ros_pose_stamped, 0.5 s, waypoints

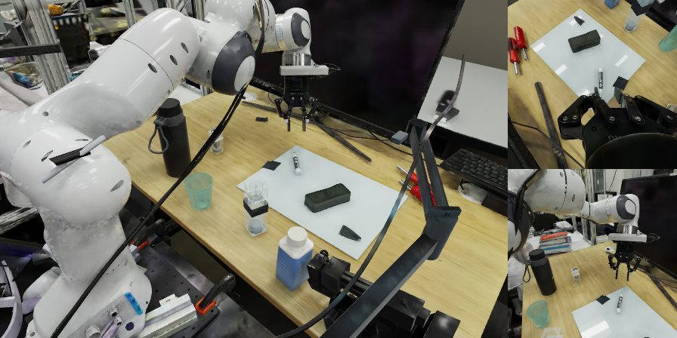R 671 52 114, -38 -36 -85, -69 73 0, 42. Camera -95 -460 645, 59 53 -60, 67 -74 0
pose: {position: {x: 0.6705, y: 0.0516, z: 0.1135}, orientation: {x: 0.357, y: -0.893, z: 0.101, w: 0.255}}
gripper: {position: 0.0420}

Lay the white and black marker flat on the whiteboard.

pose: {position: {x: 0.6685, y: 0.0513, z: 0.1187}, orientation: {x: 0.360, y: -0.890, z: 0.105, w: 0.260}}
gripper: {position: 0.0419}
